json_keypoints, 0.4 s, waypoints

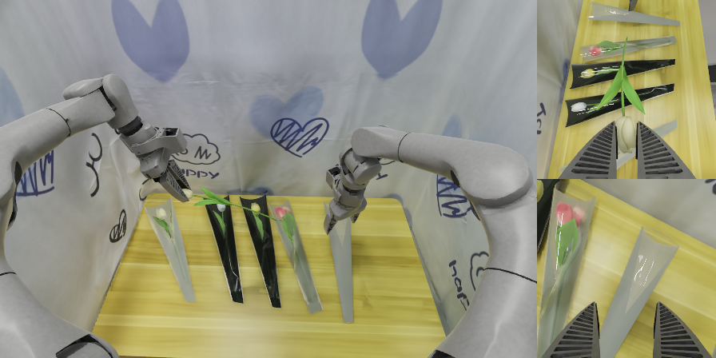R 583 -208 118, 19 -4 -98, 42 -90 12, 85. L 563 259 272, 0 -34 -94, -100 -5 1, 29. Camera -51 -7 937, 71 3 -70, 4 -100 -1
{"right": {"points": [559.4, -203.7, 235.8, 560.9, -160.7, 112.0, 604.7, -255.6, 124.3]}, "left": {"points": [562.6, 299.7, 385.3, 538.6, 258.2, 272.6, 587.5, 260.7, 271.9]}}

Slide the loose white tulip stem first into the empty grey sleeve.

{"right": {"points": [559.5, -211.8, 213.5, 573.6, -160.7, 92.4, 599.3, -268.4, 100.8]}, "left": {"points": [563.0, 312.1, 405.5, 543.6, 273.3, 291.4, 588.2, 275.7, 291.8]}}
